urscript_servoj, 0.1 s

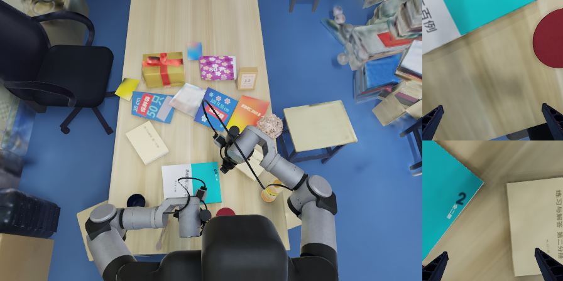R joints -67 -30 47 -77 -58 88 -83, 457 -67 143, 16 15 -98, 70 -72 0, 89. L joints -48 44 -64 -132 46 97 19, 226 88 106, 14 -5 -99, -34 -94 0, 102. Camera 63 29 1275, 40 -1 -92, -4 -100 -1
servoj([-1.1776, -0.5178, 0.8135, -1.3458, -1.0178, 1.5355, -1.4406]) # right
rq_move(35) # right
servoj([-0.8405, 0.7622, -1.1117, -2.3082, 0.8078, 1.6966, 0.3340]) # left
rq_move(3) # left

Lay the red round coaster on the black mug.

servoj([-1.2042, -0.5208, 0.8005, -1.2914, -1.0339, 1.5372, -1.4801]) # right
rq_move(38) # right
servoj([-0.8844, 0.6345, -1.1436, -2.2339, 0.7819, 1.7313, 0.3006]) # left
rq_move(0) # left
